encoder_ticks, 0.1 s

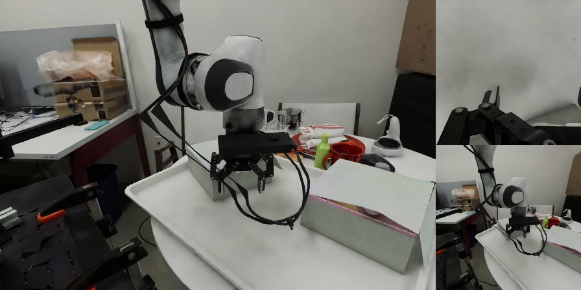R joints -11 37 4 -130 -13 165 -47, 490 -37 56, -6 1 -100, -79 61 5, 83. Camera 142 -382 390, 59 71 -39, 75 -66 -6
1922,2473,2095,565,1900,3922,1511,83

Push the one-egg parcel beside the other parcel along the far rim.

1984,2417,2056,471,1947,3964,1656,83
